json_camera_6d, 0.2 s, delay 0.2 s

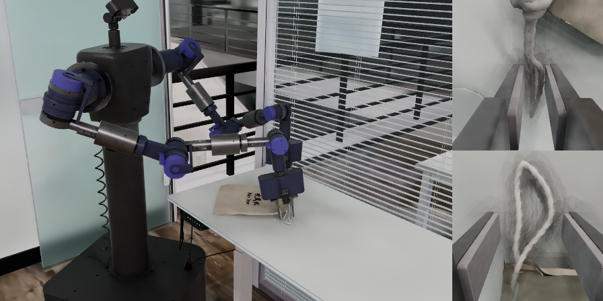R 222 237 1823, 17 91 37, -98 20 -4, 40. L 244 125 2120, 0 94 34, -95 11 -29, 13. Camera 878, 0 -94 -34
{"right": {"position": [0.222, 0.237, 1.823], "rotation": [0.109, 0.353, -0.929, -0.980, 0.197, -0.040], "gripper": 0.040}, "left": {"position": [0.244, 0.125, 2.120], "rotation": [0.310, 0.327, -0.893, -0.951, 0.107, -0.291], "gripper": 0.013}}

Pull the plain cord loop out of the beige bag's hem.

{"right": {"position": [0.222, 0.240, 1.825], "rotation": [0.110, 0.354, -0.929, -0.980, 0.196, -0.041], "gripper": 0.040}, "left": {"position": [0.244, 0.125, 2.120], "rotation": [0.310, 0.328, -0.892, -0.951, 0.106, -0.292], "gripper": 0.000}}
